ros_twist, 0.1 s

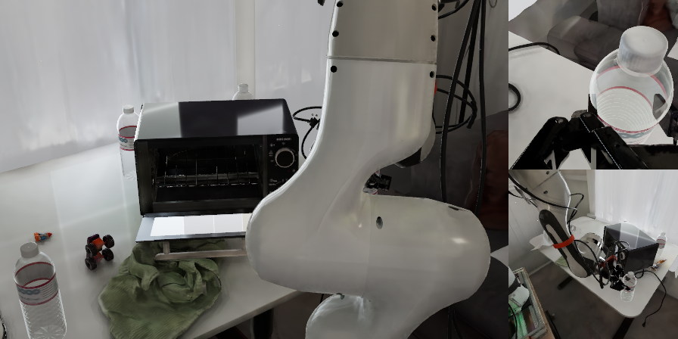R 490 -335 122, 55 -60 -57, -74 -67 -1, 57. Camera -418 307 767, 80 -34 -49, -39 -92 0

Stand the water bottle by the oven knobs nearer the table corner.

twist: {linear: {x: -0.010, y: 0.004, z: -0.010}, angular: {x: 0.03, y: 0.08, z: 0.00}}
gripper: {position: 0.088}
